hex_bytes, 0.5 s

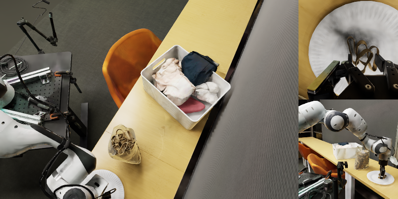R -225 1039 23, -1 100 3, -98 0 -20, 53. Camera 1059, 0 89 45, 100 0 0

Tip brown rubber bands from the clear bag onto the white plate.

80A7FF8048097FB80AD82
